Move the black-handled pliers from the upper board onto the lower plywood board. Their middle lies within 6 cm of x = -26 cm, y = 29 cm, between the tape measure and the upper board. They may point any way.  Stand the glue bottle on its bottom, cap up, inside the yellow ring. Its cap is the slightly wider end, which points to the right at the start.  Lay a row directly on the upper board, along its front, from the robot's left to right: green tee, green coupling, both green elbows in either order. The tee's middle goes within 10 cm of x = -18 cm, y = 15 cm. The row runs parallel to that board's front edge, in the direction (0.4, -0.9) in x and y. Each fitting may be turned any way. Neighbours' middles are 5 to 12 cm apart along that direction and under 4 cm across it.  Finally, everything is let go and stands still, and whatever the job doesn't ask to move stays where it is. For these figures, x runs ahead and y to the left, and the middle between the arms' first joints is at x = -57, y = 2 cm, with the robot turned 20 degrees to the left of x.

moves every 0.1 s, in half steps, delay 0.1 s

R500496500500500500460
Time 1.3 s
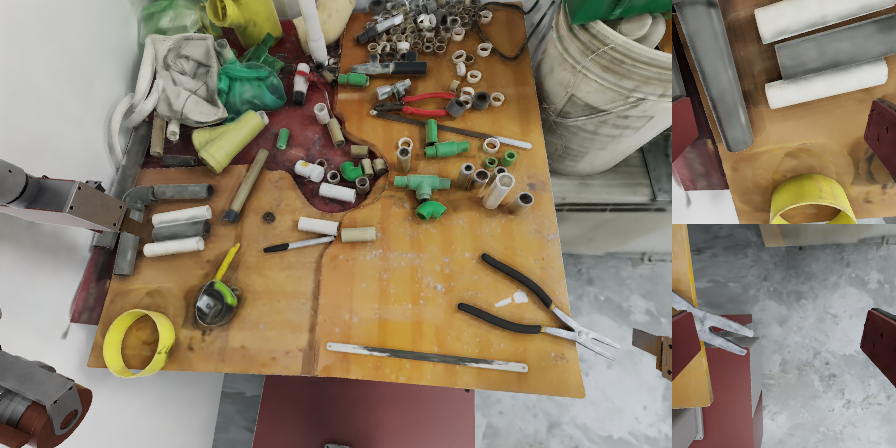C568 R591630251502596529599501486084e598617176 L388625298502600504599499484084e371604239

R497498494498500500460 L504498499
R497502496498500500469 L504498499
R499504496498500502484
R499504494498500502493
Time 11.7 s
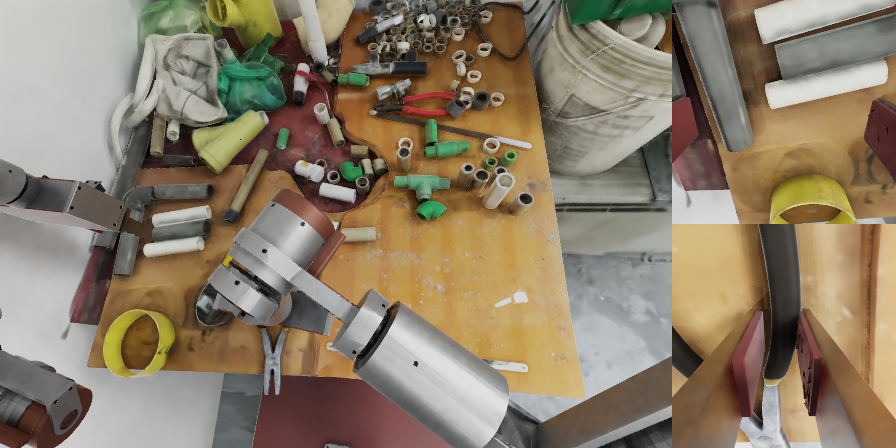C568 R459649265487599503596514477016e540586225 L388625298502600504599499484084e371604239

hold
hold
hold
R500500500500500500530
R500498500500500500530
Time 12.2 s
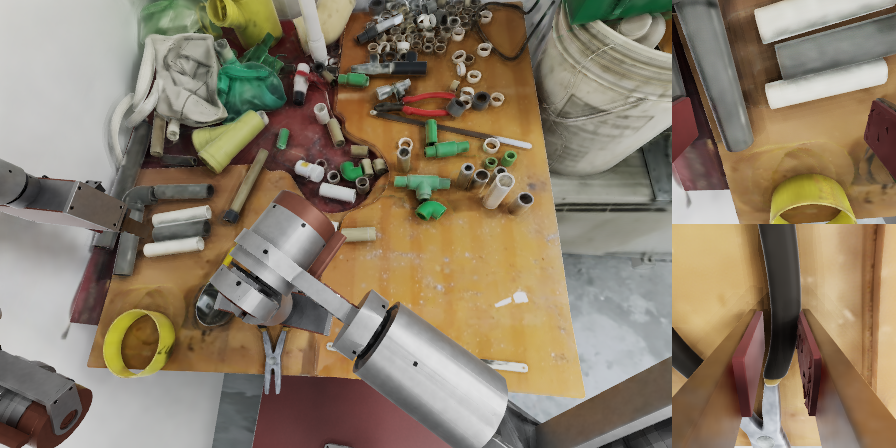C568 R459649265487599503596514477029e540587225 L388625298502600504599499484084e371604239

R503486504500500500515
R505476505e488506489
R505474507e486506488
R503474504
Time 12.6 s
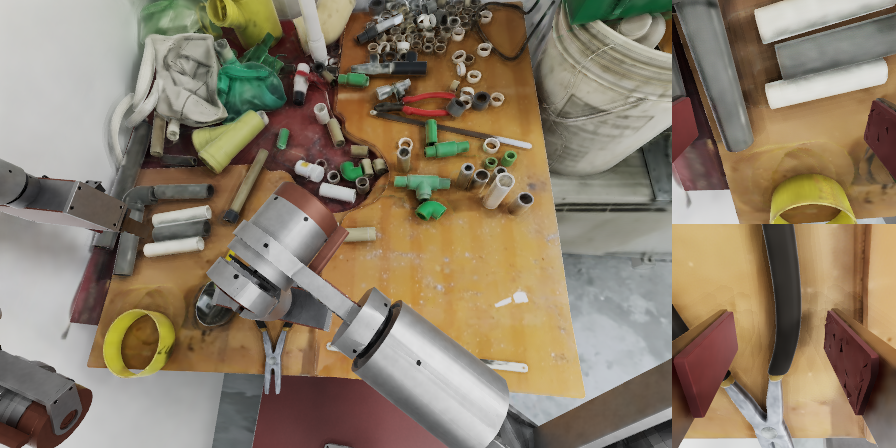C568 R459645266487599504596514477045e539586224 L388625298502600504599499484084e371604239

R505474505
R505472507
R505478507
R505478505
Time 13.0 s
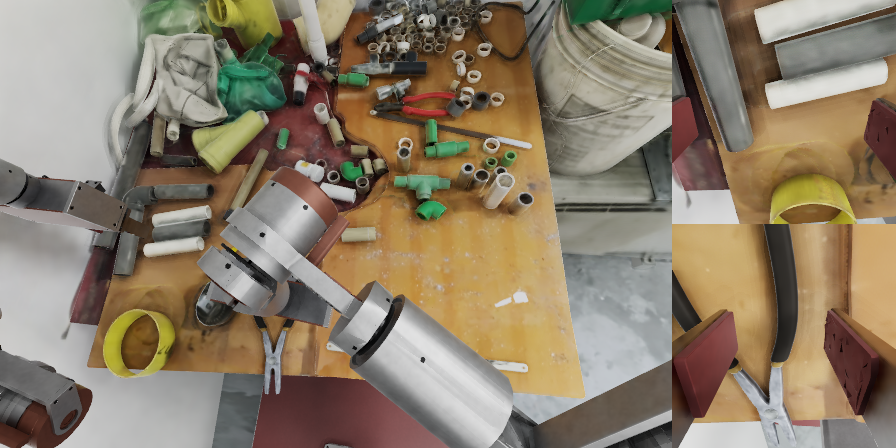C568 R460640267487599504596514478045e539585225 L388625298502600504599499484084e371604239

R505474505
R505472507
R505472507e494494501
R505474507e492496499
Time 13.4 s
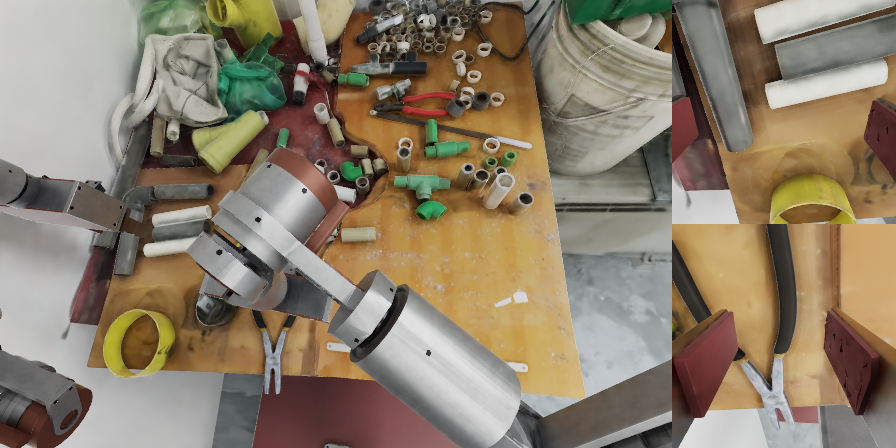C568 R461634269486599504596514477045e539583227 L388625298502600504599499484084e371604239

R505472507
R505478505
R500490502
R500498500
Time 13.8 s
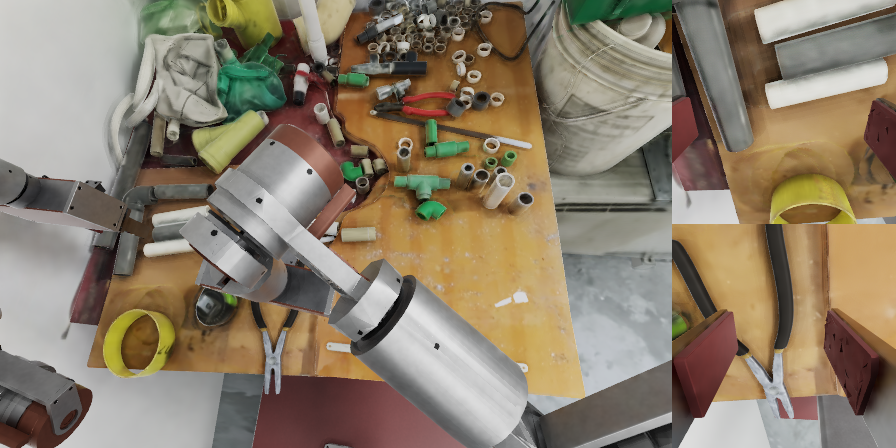C568 R462630270487599504596514477045e539582228 L388625298502600504599499484084e371604239

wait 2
R515500522500510502500e509498505
R554502581501538504500e530494516
R609504647499570506500e559488530
R663500690500592512500e582482537
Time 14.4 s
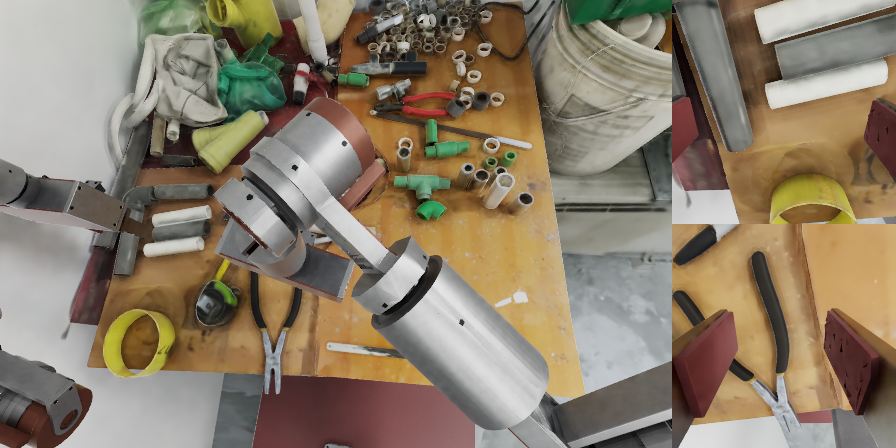C568 R473630286485599507586517452045e546580231 L388625298502600504599499484084e371604239

R708496704502602514500e598480537
R734494690504604514500e602474535
R727488655504594514500e595474527
R691490611504574512500e575476518
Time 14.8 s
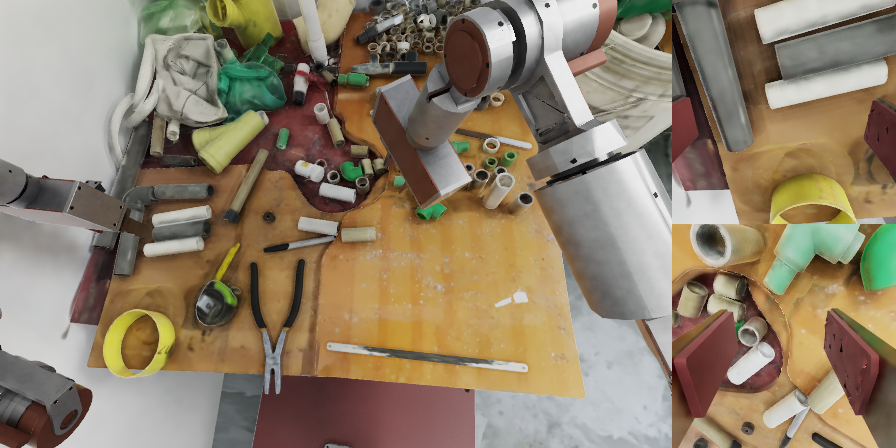C568 R520629326485597521526525407045e563576237 L388625298502600504599499484084e371604239

R620492562503544508500e546484510
R547496522500516502500e519492503
R508498503
hold
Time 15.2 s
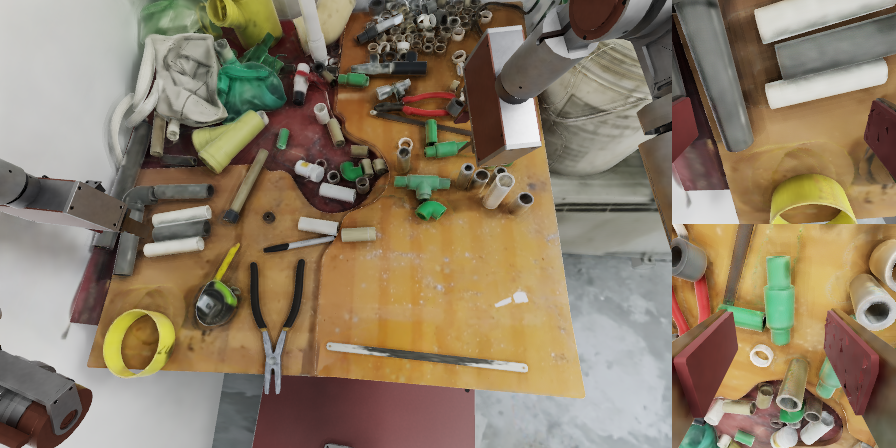C568 R536628334487596525506526404045e570573239 L388625298502600504599499484084e371604239

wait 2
R495520509e492498501
R487564524500498502500e476492505
R485594526e464488505
R490576517e470490504
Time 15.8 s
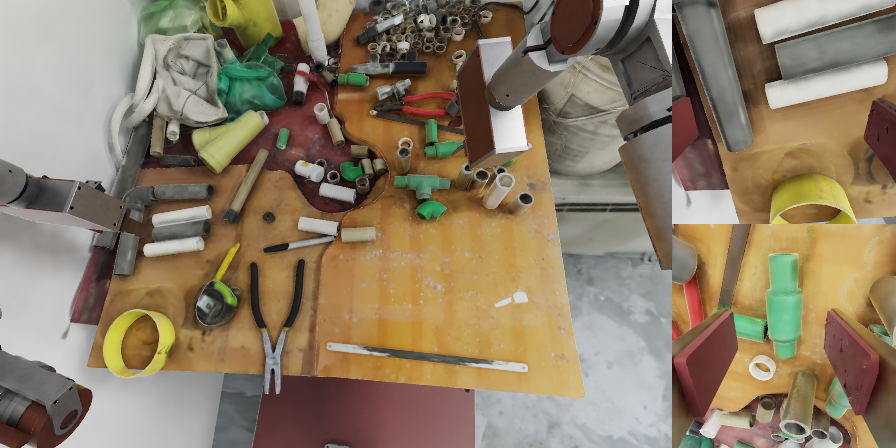C568 R534640337486596525506526404045e568572240 L388625298502600504599499484084e371604239

R495530505e486494502
R498504500
hold
hold
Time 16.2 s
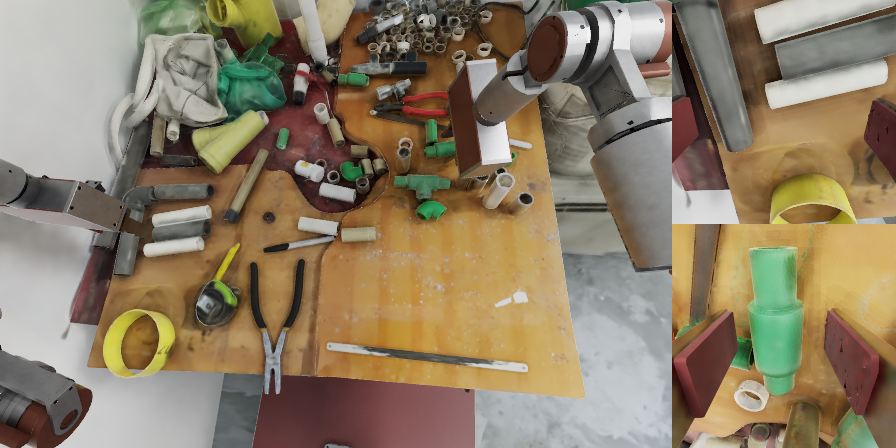C568 R533644338486596525506526404045e565572240 L388625298502600504599499484084e371604239

hold
R500500502
R503502504
R503500504
R500502502
R500504502
R500504502
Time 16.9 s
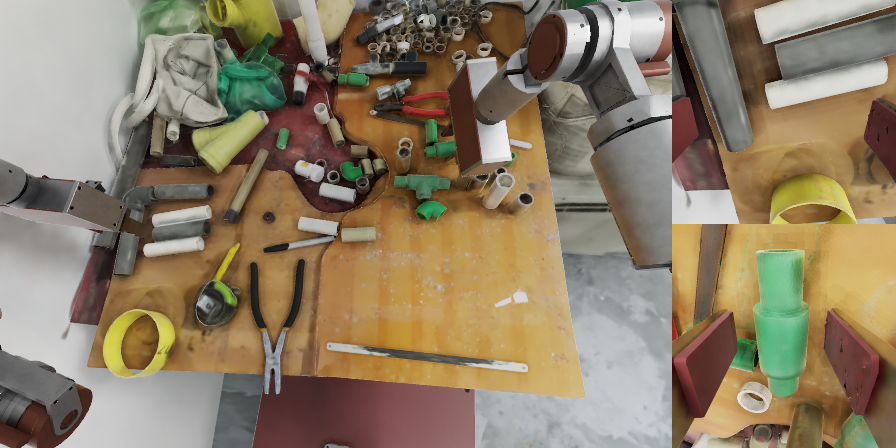C568 R533645339486596525506526404045e564571240 L388625298502600504599499484084e371604239

R500504502
hold
hold
hold
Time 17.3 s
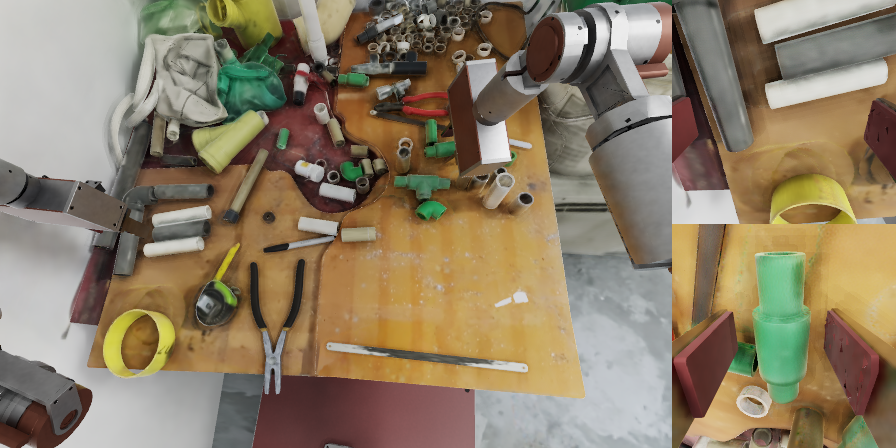C568 R533645339486596525506526404045e564571240 L388625298502600504599499484084e371604239

hold
R500500500500500500494
R500500500500500498494
R500500500500500500488
R498500500500498500488
R500500500500500500488
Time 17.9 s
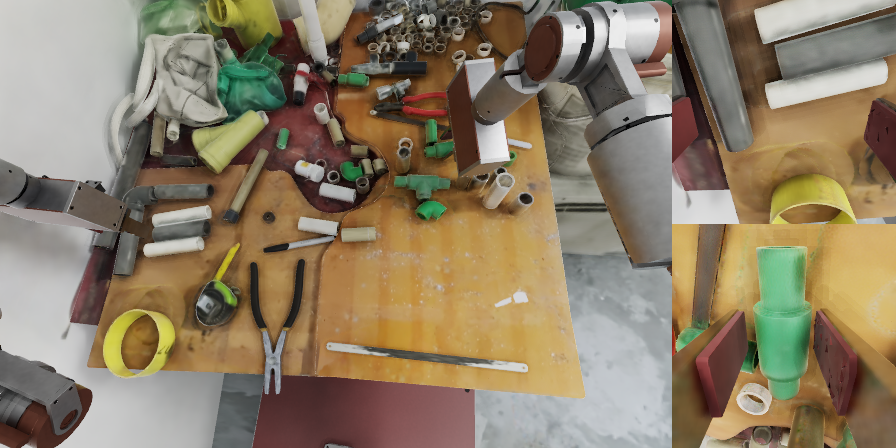C568 R533645339486596525507526404030e564570240 L388625298502600504599499484084e371604239

R500500500500500500488
R500502500500500500488
R500500500500500500488
R500500500500500500494
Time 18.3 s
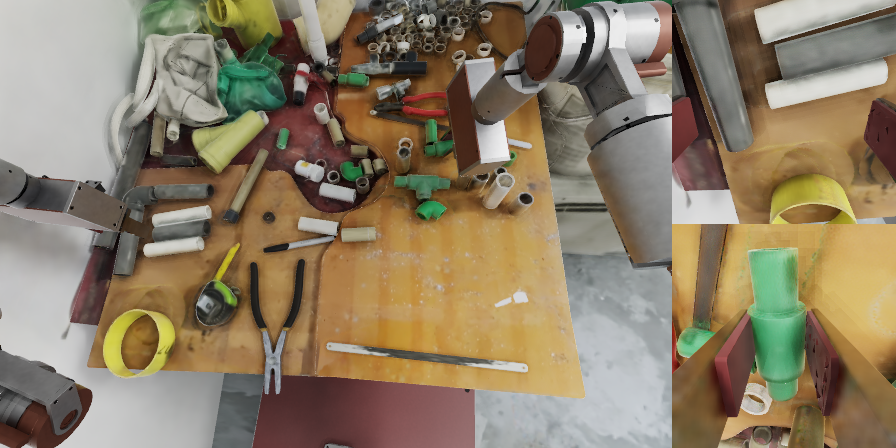C568 R533645339486596525507526404024e564570240 L388625298502600504599499484084e371604239

R500500500500500500494
R500488498500500500494
R497476494500500500504
R495476493
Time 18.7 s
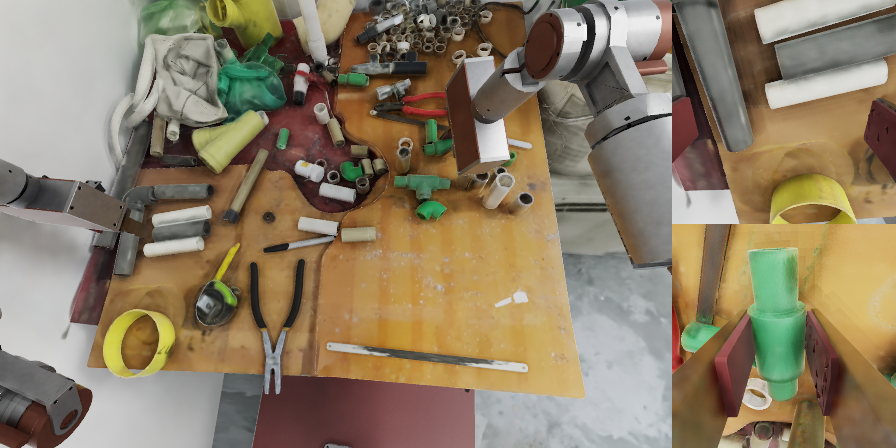C568 R532642339485596526507527404024e564571240 L388625298502600504599499484084e371604239

R497476492
R497474492
R497474492
R497480494
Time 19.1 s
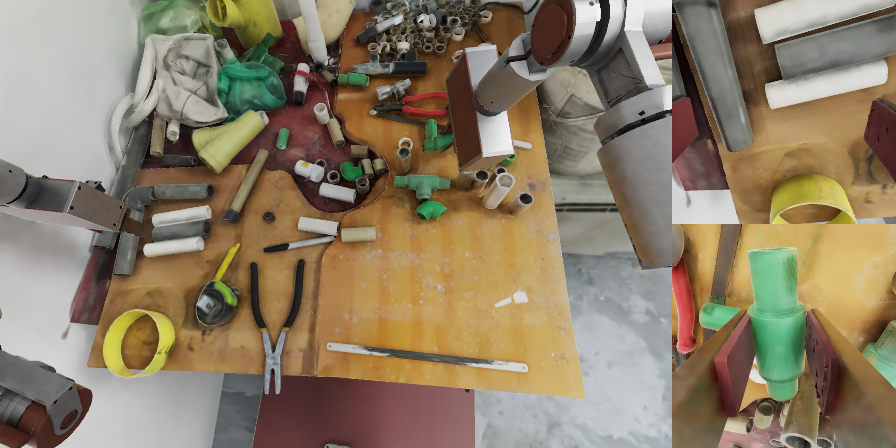C568 R531637337485596526507527404024e565572240 L388625298502600504599499484084e371604239

R497480494
R497476492e489506495
R499474492e487506496
R497476492
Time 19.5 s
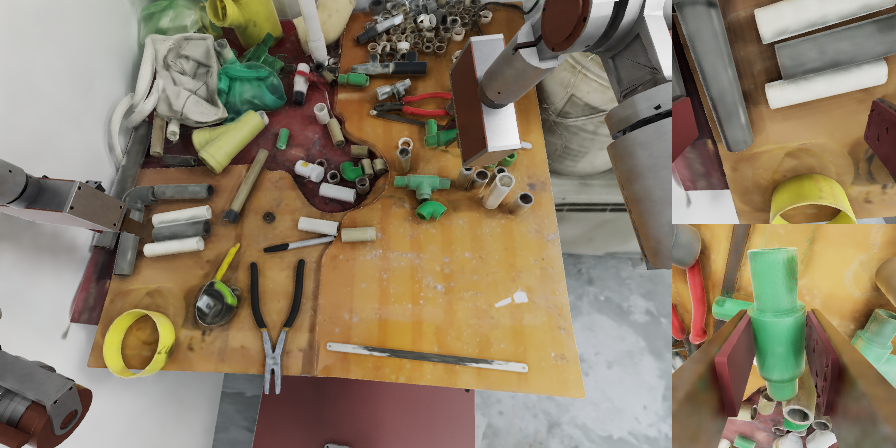C568 R532632336486596526507527404024e565572239 L388625298502600504599499484084e371604239

R495476493
R497474492
R497478494
R500490498
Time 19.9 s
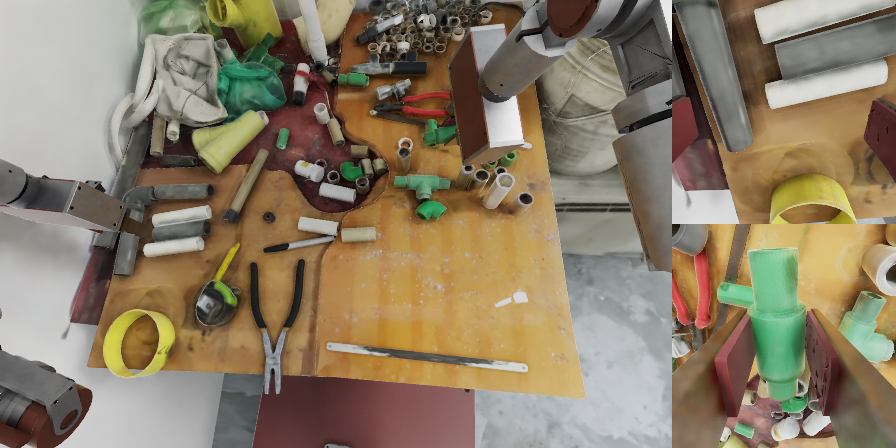C568 R530627334486596525507527404024e565573239 L388625298502600504599499484084e371604239

R500498498
hold
hold
hold
